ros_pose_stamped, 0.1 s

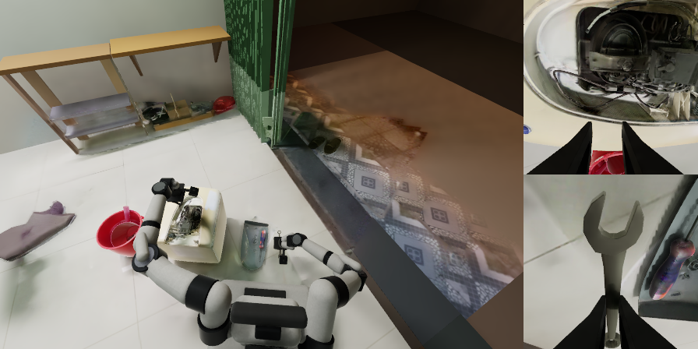R 414 -73 118, 25 10 -96, -7 99 9, 10. L 486 465 410, -1 0 -100, -100 -9 1, 24. Camera -55 24 1347, 63 3 -78, 7 -100 2
right_pose: {position: {x: 0.4143, y: -0.0734, z: 0.1175}, orientation: {x: -0.030, y: 0.990, z: 0.047, w: 0.129}}
right_gripper: {position: 0.0102}
left_pose: {position: {x: 0.4861, y: 0.4653, z: 0.4101}, orientation: {x: 0.739, y: -0.674, z: -0.005, w: 0.002}}
left_gripper: {position: 0.0238}

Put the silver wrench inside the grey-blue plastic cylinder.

right_pose: {position: {x: 0.4146, y: -0.0390, z: 0.1189}, orientation: {x: -0.032, y: 0.989, z: 0.060, w: 0.128}}
right_gripper: {position: 0.0000}
left_pose: {position: {x: 0.4860, y: 0.4654, z: 0.4101}, orientation: {x: 0.739, y: -0.674, z: -0.006, w: 0.002}}
